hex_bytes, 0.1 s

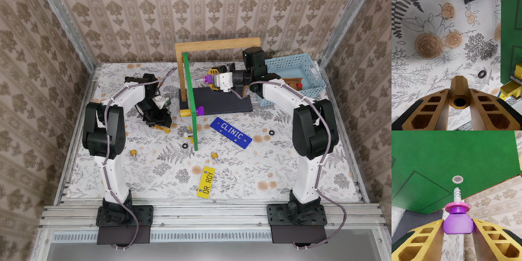R 35 728 638, -90 33 28, -8 -77 64, 33. L -154 880 518, 33 94 -12, 92 -35 -19, 24. Camera 950, -3 87 49, 100 3 0

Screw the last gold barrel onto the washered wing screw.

800800800800800800FFF7E98597F07567EA76BFF3
